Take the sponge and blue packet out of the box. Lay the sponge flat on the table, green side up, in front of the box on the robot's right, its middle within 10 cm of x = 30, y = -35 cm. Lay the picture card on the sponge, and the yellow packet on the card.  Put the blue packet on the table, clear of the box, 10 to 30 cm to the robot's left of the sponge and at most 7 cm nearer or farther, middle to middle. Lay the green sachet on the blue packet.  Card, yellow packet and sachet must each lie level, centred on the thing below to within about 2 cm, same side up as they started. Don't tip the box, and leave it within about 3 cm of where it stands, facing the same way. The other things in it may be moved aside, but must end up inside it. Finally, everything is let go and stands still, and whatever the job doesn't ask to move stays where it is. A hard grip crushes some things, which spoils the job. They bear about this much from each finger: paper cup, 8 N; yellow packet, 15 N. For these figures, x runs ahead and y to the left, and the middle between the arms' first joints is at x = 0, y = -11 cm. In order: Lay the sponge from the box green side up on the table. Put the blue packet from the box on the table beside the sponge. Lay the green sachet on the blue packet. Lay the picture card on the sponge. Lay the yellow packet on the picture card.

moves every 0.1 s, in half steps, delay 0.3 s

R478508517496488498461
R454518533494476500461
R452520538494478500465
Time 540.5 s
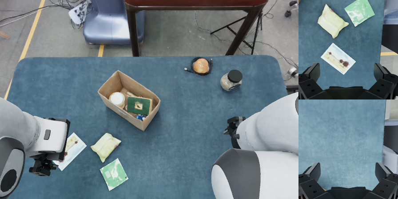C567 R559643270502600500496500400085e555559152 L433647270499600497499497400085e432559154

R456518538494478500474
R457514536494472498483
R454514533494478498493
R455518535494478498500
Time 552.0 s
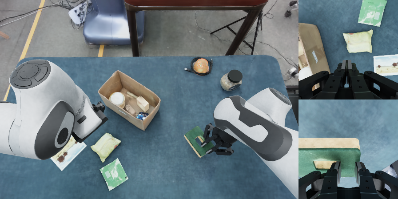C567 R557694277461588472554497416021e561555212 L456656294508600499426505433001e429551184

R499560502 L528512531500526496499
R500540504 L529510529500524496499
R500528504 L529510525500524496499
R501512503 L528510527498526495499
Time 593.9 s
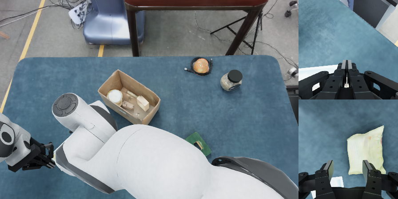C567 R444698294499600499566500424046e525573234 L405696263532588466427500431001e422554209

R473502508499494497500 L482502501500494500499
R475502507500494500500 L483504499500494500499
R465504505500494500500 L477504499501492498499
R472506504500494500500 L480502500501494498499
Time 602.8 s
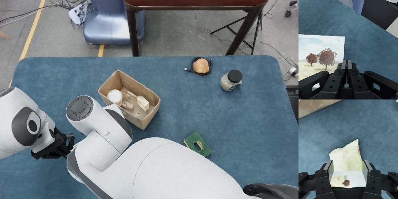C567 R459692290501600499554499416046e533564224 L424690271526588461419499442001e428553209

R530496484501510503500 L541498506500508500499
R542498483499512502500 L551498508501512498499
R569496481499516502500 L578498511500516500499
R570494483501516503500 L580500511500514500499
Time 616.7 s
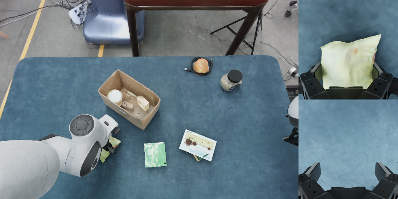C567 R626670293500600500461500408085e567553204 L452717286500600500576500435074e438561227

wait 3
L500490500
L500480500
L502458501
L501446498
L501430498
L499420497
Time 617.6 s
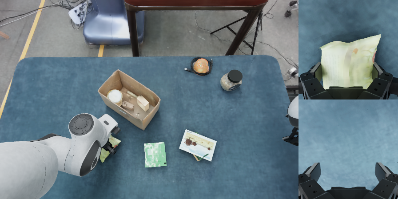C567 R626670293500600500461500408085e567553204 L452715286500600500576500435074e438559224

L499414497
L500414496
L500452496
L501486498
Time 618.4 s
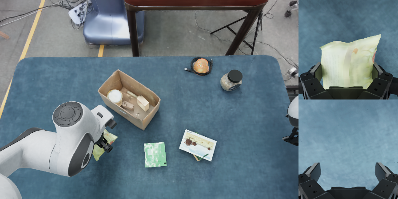C567 R626670293500600500461500408085e567553204 L452692286500600500576500435074e434552201

hold
hold
hold
L529500493502510501500
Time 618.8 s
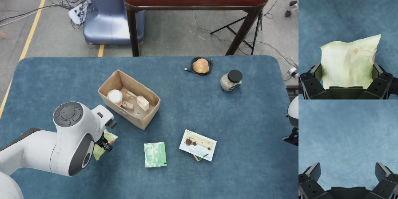C567 R626670293500600500461500408085e567553204 L452692286500600500576500435074e435552202

L558500485500520500500
L573500481500522500500
L567498485500522500500
L563498489500524500500
L566500488500522500500
L567502489498522499500
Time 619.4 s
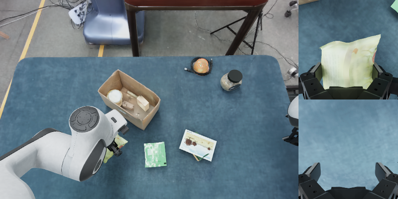C567 R626670293500600500461500408085e567553204 L463692283500600501567501425074e437552201

L568502493498522499500
L568502493500522500500
L569502496500522500500
L567502495500524500500
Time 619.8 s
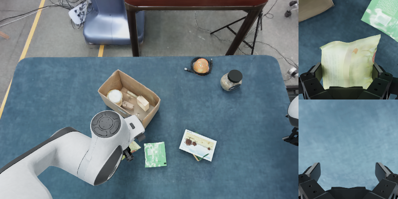C567 R626670293500600500461500408085e567553204 L477692280500600501553501415074e439552202

L567500500500524500500
L567502500499524502500
L568502502499524502500
L568502504500522500500
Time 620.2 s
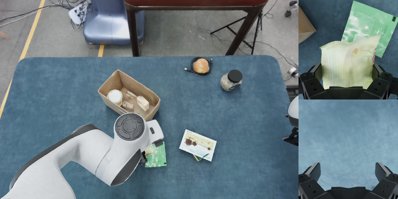C567 R626670293500600500461500408085e567553204 L492692279501600501537501407074e443553205

L568502504500522500500
L568502504499524502500
L567502506499522502500
L568502509500522500500
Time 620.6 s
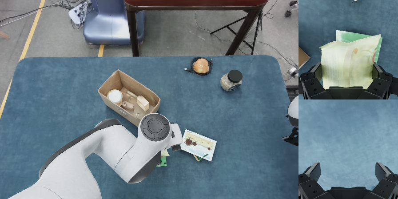C567 R626670293500600500461500408085e567553204 L506692279501600501521501402074e447555210

L566502508500524500500
L568502509499524502500
L570502509499524502500
L568502513499524502500
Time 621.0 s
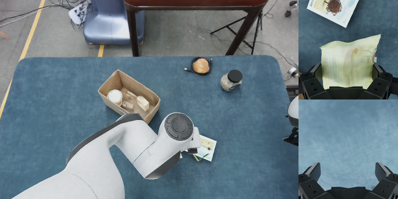C567 R626670293500600500461500408085e567553204 L520692279501600501503501400074e451558216

L566504512500522500500
L568504513500522500500
L570502514499524502500
L566502514499522502500
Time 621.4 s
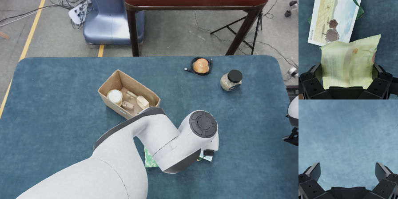C567 R626670293500600500461500408085e567553204 L534692280500600500486500401074e457562222

L567512517499522502500
L563524515500524500500
L540520512500514500500
L517534507
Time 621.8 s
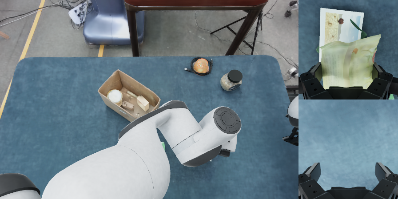C567 R626670293500600500461500408085e567553204 L548693282500600500469500405074e463568228

L498548504
L501568503
L503568503
L501542507
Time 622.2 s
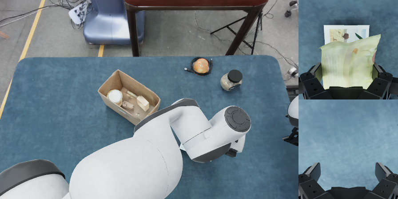C567 R626670293500600500461500408085e567553204 L555698284500600500461500408074e468574232

L501526507
L500512504
L501508503
L500504504502500501511
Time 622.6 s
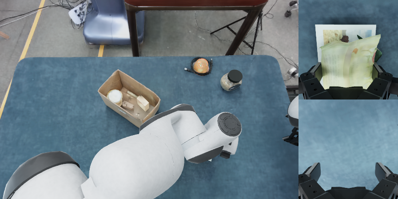C567 R626670293500600500461500408085e567553204 L555709284501600499461500408074e471579236

L501502503502500501511
L501502503502500501508
L499502502
L498502504
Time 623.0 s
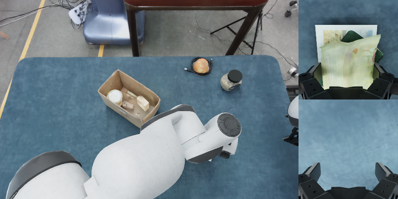C567 R626670293500600500461500408085e567553204 L555710284500600500461500408081e472579236

hold
hold
hold
hold
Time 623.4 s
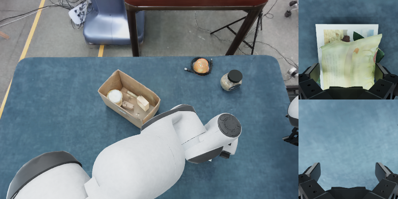C567 R626670293500600500461500408085e567553204 L555710284500600500461500408085e472579236

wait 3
L500484500
L500468500
L499456497
L498456495
L498452495
L497442497
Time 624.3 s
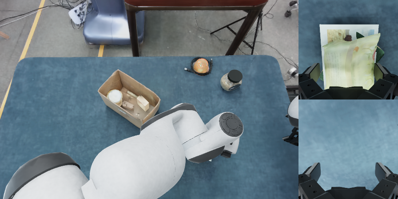C567 R626670293500600500461500408085e567553204 L556707285500600501461501408085e471578235

L497422497
L497414497
L497412497
L498414495
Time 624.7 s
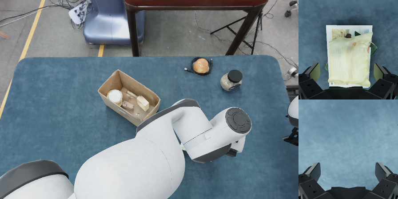C567 R626670293500600500461500408085e567553204 L556696285500600501462501408085e468573231

L498450495
L498486495
L499510497
L501506498
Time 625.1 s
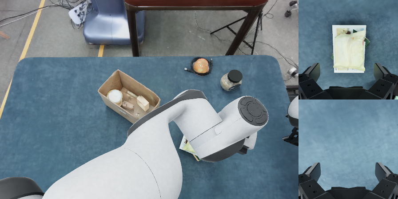C567 R626670293500600500461500408085e567553204 L556678285500600501462501408085e464567226

L500496500
hold
hold
hold
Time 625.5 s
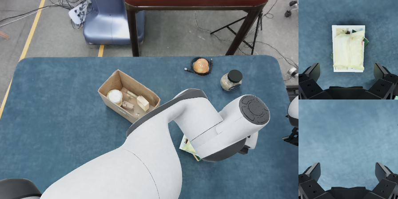C567 R626670293500600500461500408085e567553204 L556678284500600501461501408085e464567225

hold
hold
hold
hold
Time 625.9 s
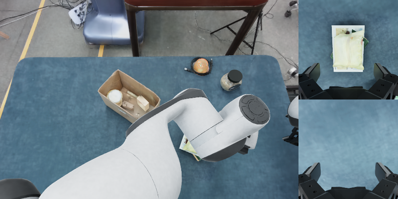C567 R626670293500600500461500408085e567553204 L556678284500600501461501408085e464567225

hold
hold
hold
hold
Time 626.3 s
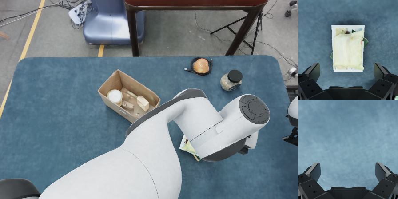C567 R626670293500600500461500408085e567553204 L556678284500600500461500408085e464567225

hold
hold
hold
hold
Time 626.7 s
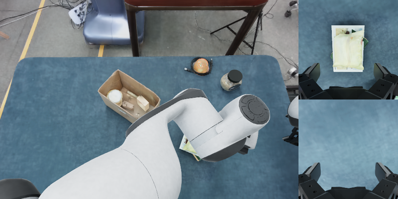C567 R626670293500600500461500408085e567553204 L556678284500600500461500408085e464567225

done
